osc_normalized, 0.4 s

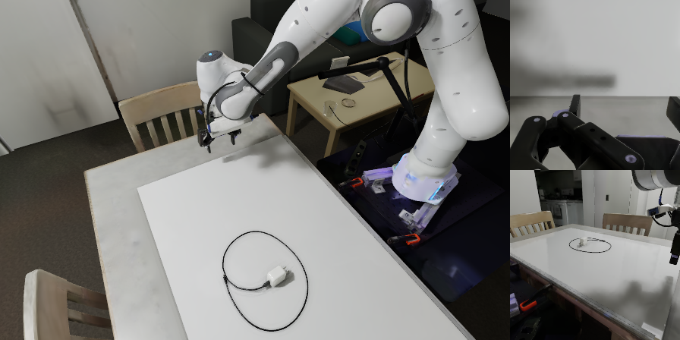R 508 -430 77, -1 -1 -100, 100 -2 -1, 88. Camera 759 296 788, -32 -60 -74, -88 47 0

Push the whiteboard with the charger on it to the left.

[-0.016, -0.268, -0.202, 0.000, -0.003, 0.013, -0.99]
